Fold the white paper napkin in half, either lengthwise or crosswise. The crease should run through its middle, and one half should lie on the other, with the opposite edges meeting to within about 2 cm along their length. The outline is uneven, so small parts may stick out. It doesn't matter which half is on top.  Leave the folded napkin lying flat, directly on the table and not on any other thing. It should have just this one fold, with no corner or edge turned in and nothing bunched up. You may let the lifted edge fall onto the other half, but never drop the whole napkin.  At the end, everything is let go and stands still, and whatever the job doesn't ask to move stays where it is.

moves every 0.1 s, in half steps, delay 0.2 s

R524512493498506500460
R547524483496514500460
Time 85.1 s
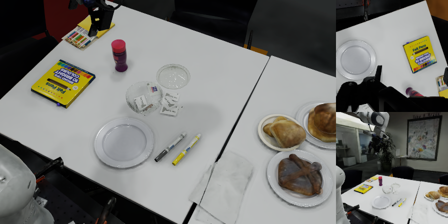C552 R448648433462592502442474577087e407572335

R563534478496516498460
R559534481498514498461
R557530481498514498471
R537520486498510498481
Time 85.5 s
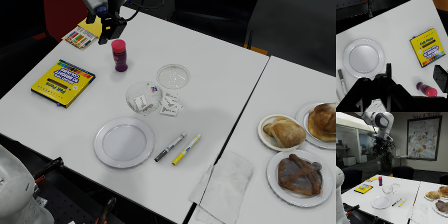C552 R458653429462592503449476583059e409571336

R537520488498510498491
R545524487496514498500
R563536478496516500500
R541524488498508500500
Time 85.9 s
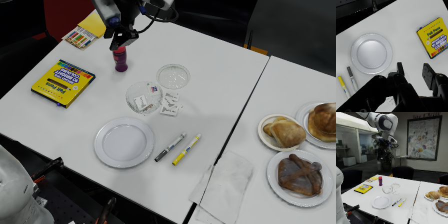C552 R467658426463593505457478588034e411571338

R536518492498508498500
R545520485496514496500
R563534476496516498500
R539524488498510500500
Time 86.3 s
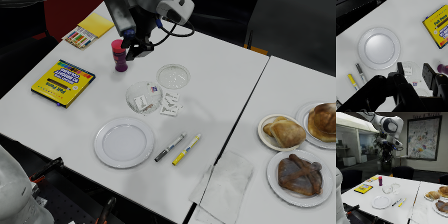C552 R476664423464593506465480592034e415571341

R538520492498508498500
R547522487496514498500
R563536478496516500500
R539524490498508500500
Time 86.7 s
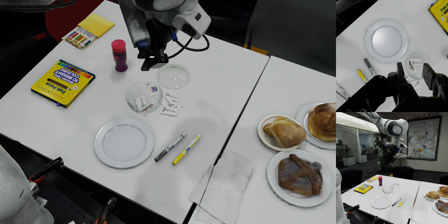C552 R484668420465593508472482594034e418572344

R536518494498508498500
R543522489498514498500
R563538478496516498500
R539526488498510500500
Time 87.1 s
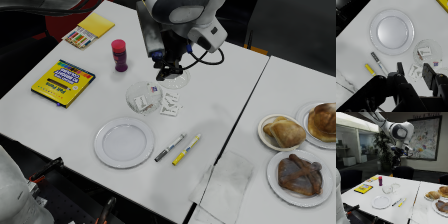C552 R495675416467594509483485597034e424573348

R534518494498510500500
R545522487498514498500
R563538480496516498500
R538526492498510500500
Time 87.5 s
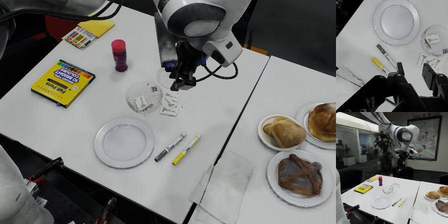C552 R505681413468594509492488599034e429574352

R534520496498510500500
R545524489498514498500
R561542480496516498500
R538528492498508500500
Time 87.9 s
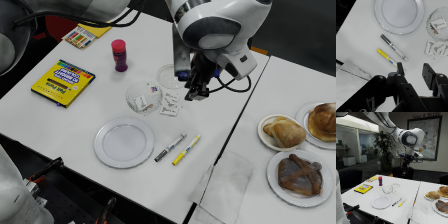C552 R514687410469595510502490599034e436577355

R534520496498508500500
R543524489498514500500
R559544483498518500500
R538530492498510500500
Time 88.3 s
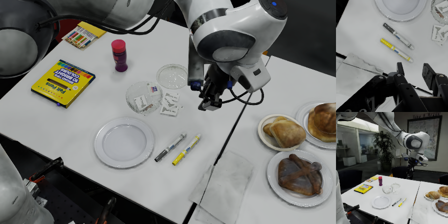C552 R523693407471595510511492599034e442580359

R534522496498508498500
R542526492498514498500
R559548481496518498500
R538534492498510500500
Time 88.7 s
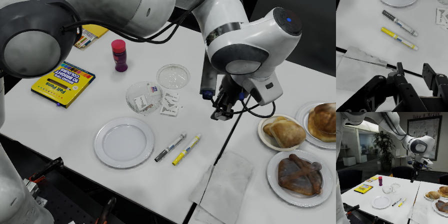C552 R532700404472595511520494598034e449584362

R532524500498508500500
R540528496498514498500
R555550485496516498500
R536536492498510500500
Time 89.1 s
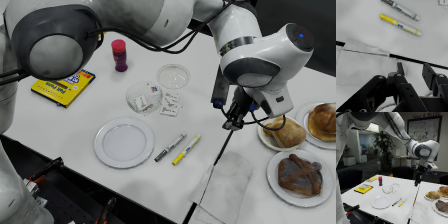C552 R541708402474596512529497596034e456589365

R530526498498510500500
R532528498498512498500
R538544492498512498500
R532538496498510500500
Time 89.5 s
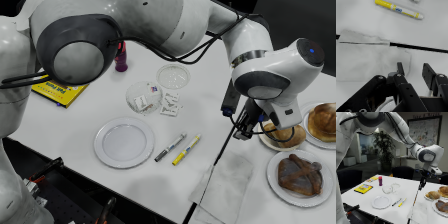C552 R548715400475596512537498593034e461595367

R518514501500506500500
R514510501500504500500
R510516499500506500500
R514520499
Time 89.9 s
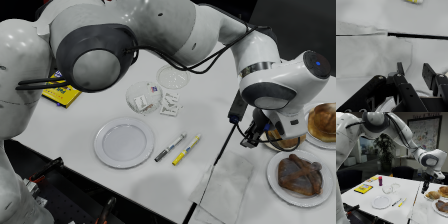C552 R554722398476596512543500590034e467601369

R512514501500504498500
R510508501
R508510502500504500500
R508512502
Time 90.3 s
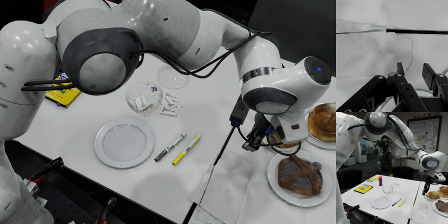C552 R556726398477597512546500589034e469603370

R510512501500504500500
R506504502
hold
hold
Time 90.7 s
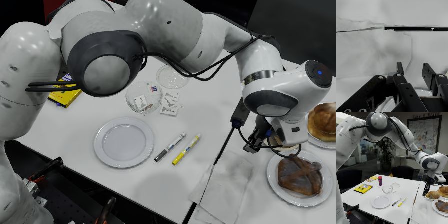C552 R557728398477597512548501588034e470605370

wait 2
R496528508
R493558514
R493564514
R493554512
R495536510
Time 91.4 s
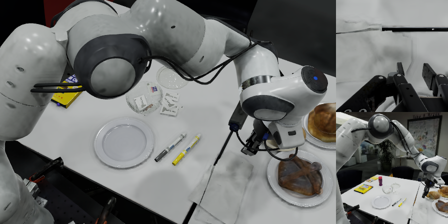C552 R556735400477597512549501587034e471608372

R492540508
R494540506
R496528506
R498512504
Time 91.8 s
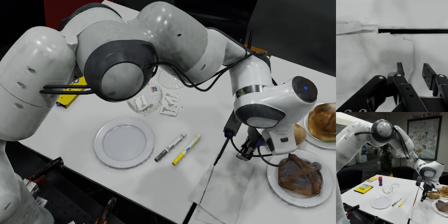C552 R555744401477597512549501587034e473612374

R498510504
R498512504
R498518504
R498518504
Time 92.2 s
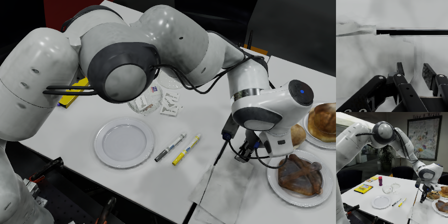C552 R554748402477597512549500587034e474614374

R498514504
R498514502
R500510502
R500506502
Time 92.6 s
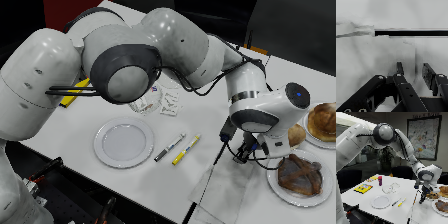C552 R553751403477597512549501587034e475616375

hold
hold
hold
R500500500500498500465
R500500500500498500465
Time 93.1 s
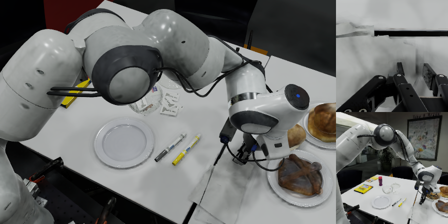C552 R553752403477597512549500587034e475616375

R500500500500500500468
R500500500500500500478
R500500500500500500488
R500502500500500500491
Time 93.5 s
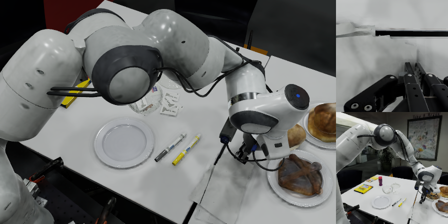C552 R553752403477597512548500588010e475616375

R498488496508496498491
R498474494516490495491
R493452484526488491491
R489446483531488486491
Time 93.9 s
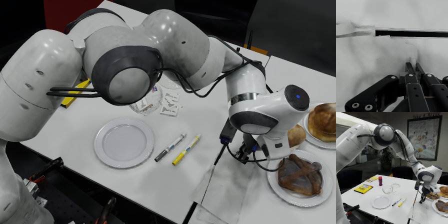C552 R553751403478596515546497589009e475615373

R483440477535490482491
R480436471535492480491
R480430465533492480491
R478430463533494480491
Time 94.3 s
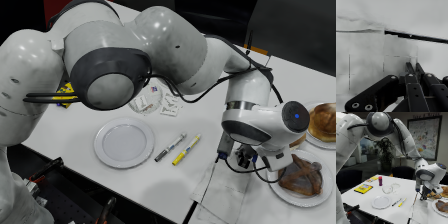C552 R552739399486593535537472589009e471603363

R473440453533496480491
R467448444535496480491
R466468438531498482491
R469484440529500484491
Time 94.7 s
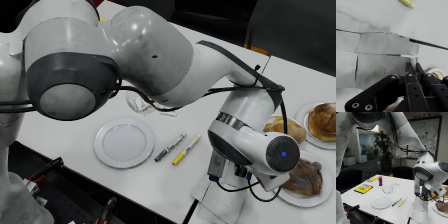C552 R549726392496584553528450582009e464592352

R476498463517498489491
R478510463518498491491
R478518457521500489491
R482518461516502491491
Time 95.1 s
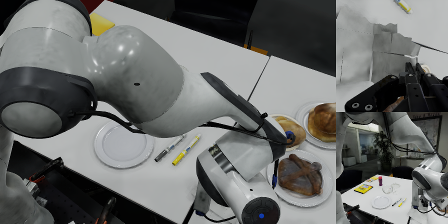C552 R543721379504572569521432570009e460588342

R486526465518500493491
R489528481520498493491
R484544465527502490491
R484540457527502488491
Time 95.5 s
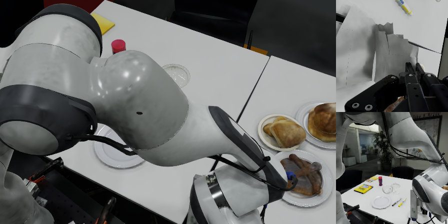C552 R539725372508561579515421560009e463591336

R495516482516500493491
R495512490510500493491
R493512486510498491491
R489518477510500493491
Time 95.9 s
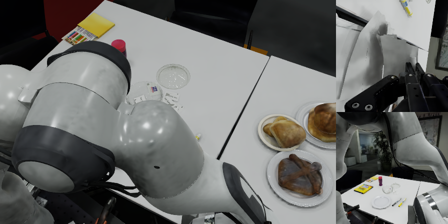C552 R536732365512548587511412547009e470598328

R493514476508500494491
R495506490506500494491
R494506492506500496491
R493510486506500496491
